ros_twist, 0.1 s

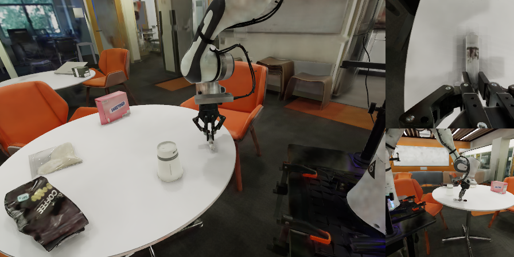R 486 -220 28, -13 27 -96, 90 43 0, 17. Camera 280 456 463, 33 -81 -48, -93 -35 -5

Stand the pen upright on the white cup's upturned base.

twist: {linear: {x: 0.018, y: 0.053, z: 0.139}, angular: {x: -0.67, y: -0.24, z: -0.04}}
gripper: {position: 0.000}
